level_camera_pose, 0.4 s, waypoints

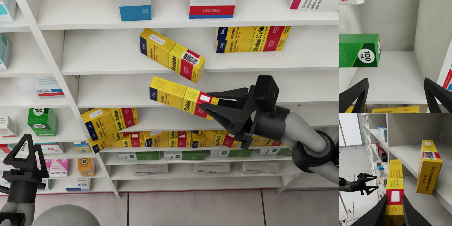R 64 654 305, -94 6 35, 35 0 94, 16. L -309 899 314, 6 -1 100, 0 -100 -1, 70. Camera 810, 0 92 40, 100 0 0
R516664326406506535535500594016 L423725329506499600500400499070

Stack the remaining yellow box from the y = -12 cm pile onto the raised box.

R516640327406507534534499594010 L423725329506499600499400499069
